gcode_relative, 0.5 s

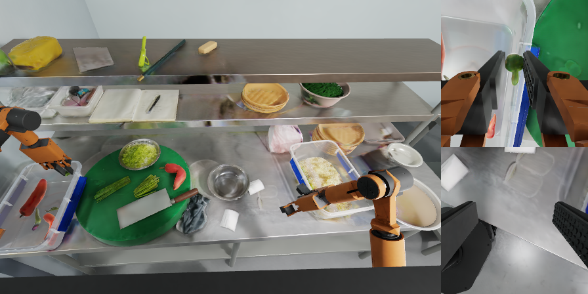R 387 -269 178, 34 18 -92, 46 -89 0, 72. L 558 582 152, 13 4 -99, 20 -98 -1, 18. Base. Camera 58 1 853, 66 -4 -75, -3 -100 2

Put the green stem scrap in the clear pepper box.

T2 G91 G1 X-2.4 Y65.3 Z-95.8 A-0.2 B-4.3 C17.1 S12.2
